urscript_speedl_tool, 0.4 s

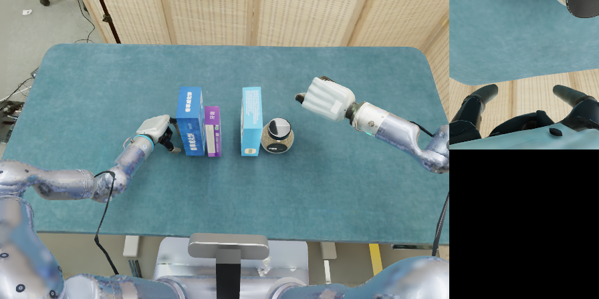R 241 656 482, 22 77 60, -94 0 35, 67, tips 3 89 122, -9 146 136, -17 81 89, -32 82 77, -48 76 69. L -154 830 458, 70 71 -2, -1 4 100, 48, tips 12 89 123, 30 133 142, 39 79 103, 47 79 80, 66 76 77. Camera 849, -1 89 46, 100 1 0

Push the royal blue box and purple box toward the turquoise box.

speedl(in_tool([0.000, 0.000, 0.000, 0.00, 0.00, 0.00]), a=5) # right
rq_move(74) # right
set_thumb([0.000, 0.000, 0.000]) # right
set_index([0.000, 0.000, 0.000]) # right
set_middle([0.000, 0.000, 0.000]) # right
set_ring([0.000, 0.000, 0.000]) # right
set_little([0.000, 0.000, 0.000]) # right
speedl(in_tool([0.001, 0.000, 0.000, 0.00, 0.00, 0.00]), a=5) # left
rq_move(143) # left
set_thumb([0.000, 0.000, 0.000]) # left
set_index([0.000, 0.000, 0.000]) # left
set_middle([0.000, 0.000, 0.000]) # left
set_ring([0.000, 0.000, 0.000]) # left
set_little([0.000, 0.000, 0.000]) # left
